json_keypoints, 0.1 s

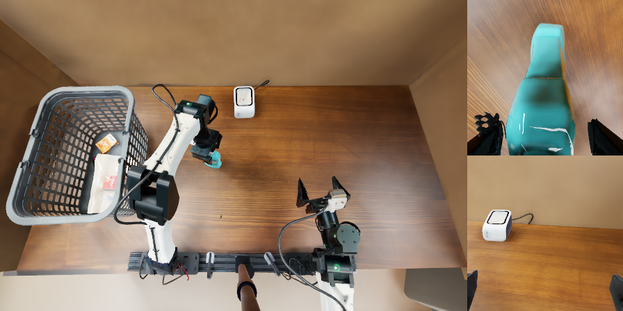R 248 -239 184, 99 10 -5, 10 -99 0, 104. L 370 109 120, -12 -19 -98, 91 -40 -3, 68. Camera 68 27 885, 36 1 -93, 0 -100 0
{"right": {"points": [129.3, -251.1, 189.7, 242.2, -177.2, 183.5, 254.8, -300.5, 183.6]}, "left": {"points": [384.4, 131.9, 236.9, 410.3, 91.8, 118.4, 330.0, 127.1, 121.4]}}

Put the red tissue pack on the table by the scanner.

{"right": {"points": [129.2, -251.1, 189.8, 242.2, -177.2, 183.7, 254.8, -300.5, 183.8]}, "left": {"points": [382.6, 131.8, 242.2, 409.3, 91.3, 124.0, 329.0, 126.6, 126.3]}}
